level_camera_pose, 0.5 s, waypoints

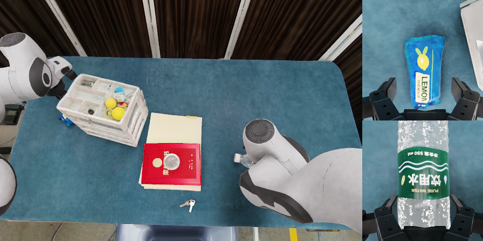R 299 825 142, 33 94 -8, -23 0 -97, 61. L -445 796 368, 1 99 -12, 79 -8 -60, 70. Camera 859, 0 94 35, 100 0 0
R575706286533594492477500403061 L389699342501599488579492440070

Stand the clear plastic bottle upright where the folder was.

R574690288530595493477500403022
